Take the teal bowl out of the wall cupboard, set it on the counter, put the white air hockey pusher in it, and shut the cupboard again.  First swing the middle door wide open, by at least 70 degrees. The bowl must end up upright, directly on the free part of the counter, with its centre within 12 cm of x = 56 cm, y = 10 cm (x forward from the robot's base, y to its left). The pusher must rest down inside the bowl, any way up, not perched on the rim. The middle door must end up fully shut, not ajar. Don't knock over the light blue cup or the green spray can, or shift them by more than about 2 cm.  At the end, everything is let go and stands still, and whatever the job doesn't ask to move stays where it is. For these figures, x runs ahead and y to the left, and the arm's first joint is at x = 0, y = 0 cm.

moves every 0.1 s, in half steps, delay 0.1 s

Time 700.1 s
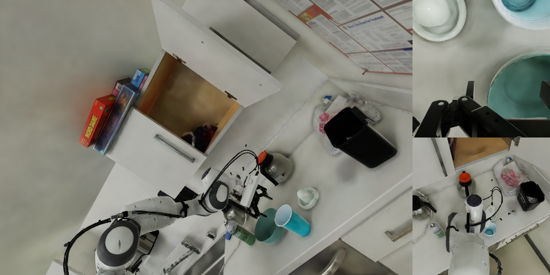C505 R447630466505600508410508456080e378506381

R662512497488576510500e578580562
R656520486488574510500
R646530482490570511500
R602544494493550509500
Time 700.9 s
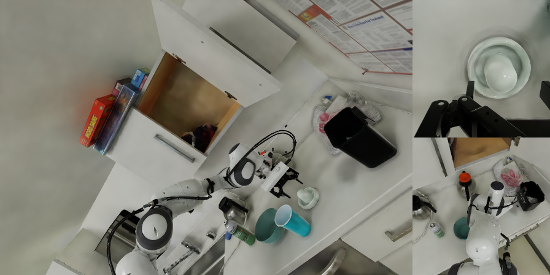C505 R480640462500600502400500506080e394523393

R504490513496506501500
R503488508496506501500
R501488506496506501500
R503492505496504501500
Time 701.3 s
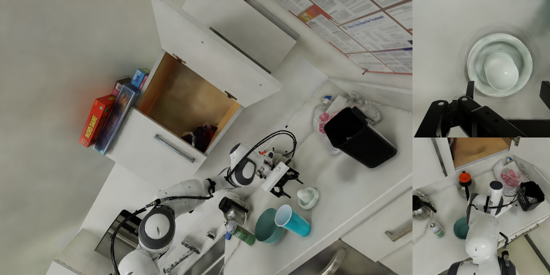C505 R480640463500600502400500508080e395525394

R504498501
R505502497
R505504495
R505502495
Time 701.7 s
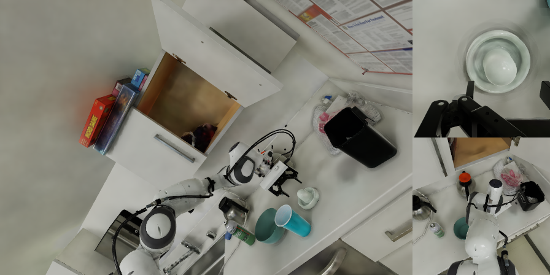C505 R480639464499600501400499509080e395525394

R503498496
R501496496
R498496498
R498498498
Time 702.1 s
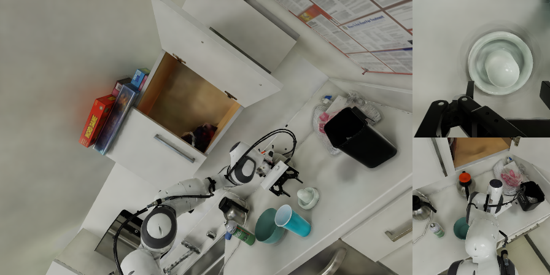C505 R480640464499600500400499509080e395526394

hold
hold
hold
hold
hold
